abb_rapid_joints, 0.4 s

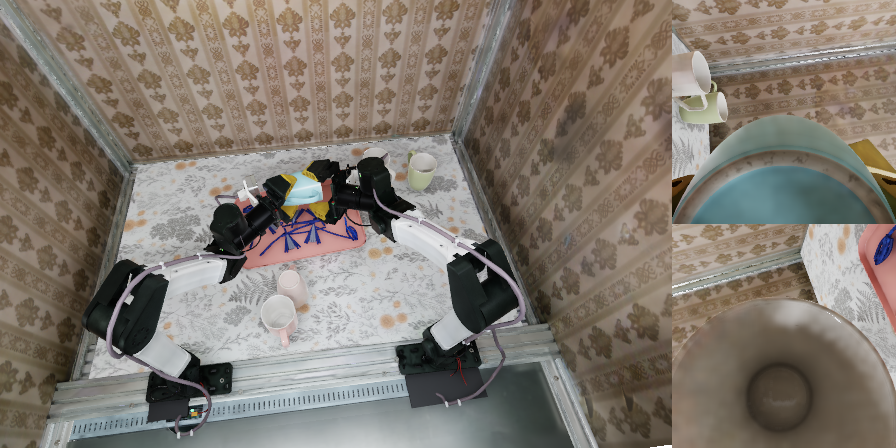R joints 23 85 56 13 -35 93, 362 -28 253, 47 85 -24, -31 -10 -95, 92. L joints -36 92 43 54 17 -85, 367 12 252, 65 -76 8, -12 0 99, 78. Camera -192 -49 961, 54 -4 -84, -10 -100 -2
T_ROB_R: MoveAbsJ [23.1,85.2,56.5,12.5,-35.0,93.3], vmax, fine, tool0;
T_ROB_R: g_MoveTo 92.1;
T_ROB_L: MoveAbsJ [-35.8,92.0,42.6,54.4,16.9,-85.4], vmax, fine, tool0;
T_ROB_L: g_MoveTo 78.0;

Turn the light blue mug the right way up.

T_ROB_R: MoveAbsJ [23.4,87.9,58.8,13.0,-34.2,93.6], vmax, fine, tool0;
T_ROB_R: g_MoveTo 93.0;
T_ROB_L: MoveAbsJ [-35.8,91.9,42.5,54.5,16.9,-85.4], vmax, fine, tool0;
T_ROB_L: g_MoveTo 36.2;
